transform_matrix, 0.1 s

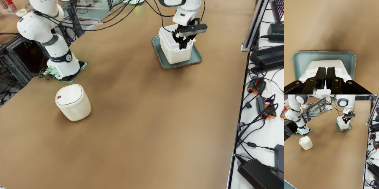R 667 228 152, -12 12 -99, -82 -58 3, 1. Camera 879 -584 743, -35 56 -75, 90 41 -12
matrix: 0.566 -0.816 -0.120 0.667 -0.807 -0.578 0.122 0.228 -0.168 0.028 -0.985 0.152; gripper: 0.001

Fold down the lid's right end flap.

matrix: 0.581 -0.805 -0.124 0.669 -0.787 -0.594 0.165 0.236 -0.206 0.001 -0.978 0.155
